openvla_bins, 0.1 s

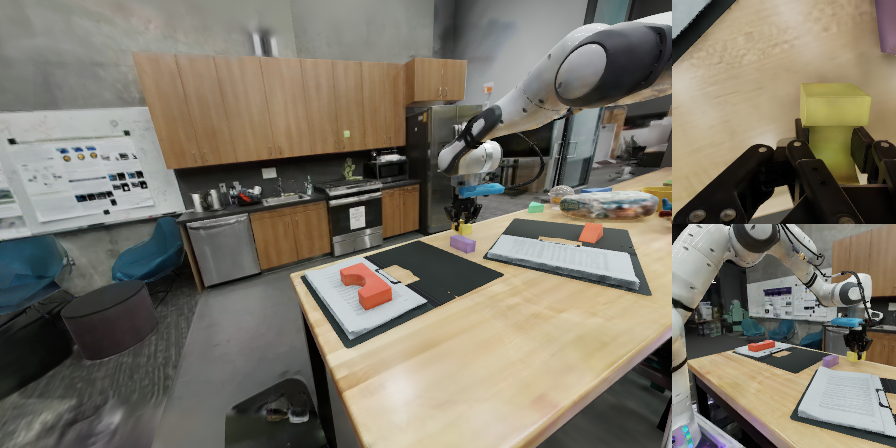R 489 14 892, 11 95 29, -99 12 -2, 30. Camera 369, -10 -95 -30

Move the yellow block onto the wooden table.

128 130 129 128 128 128 1
